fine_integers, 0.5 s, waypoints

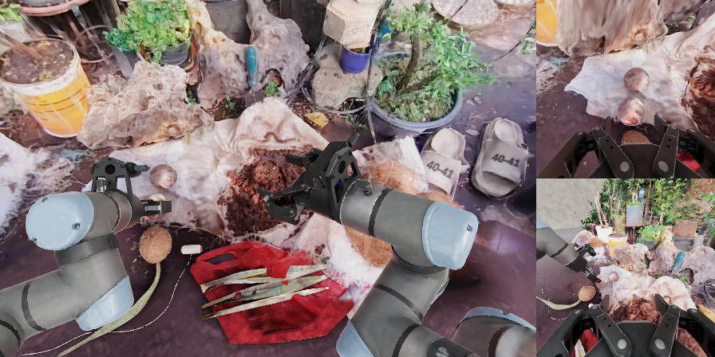R 428 -26 270, 57 68 -47, 77 -64 0, 88. L 440 272 104, 42 0 -91, 0 -100 0, 83. Camera 169 4 761, 45 -4 -89, -5 -100 2
42792,-2633,26986,-21506,-9995,-12920,8760,43999,27196,10435,30654,74,6771,8347

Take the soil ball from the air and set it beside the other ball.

42771,-2647,26961,-21525,-10004,-12905,8760,41994,28058,22982,30651,67,6787,8760
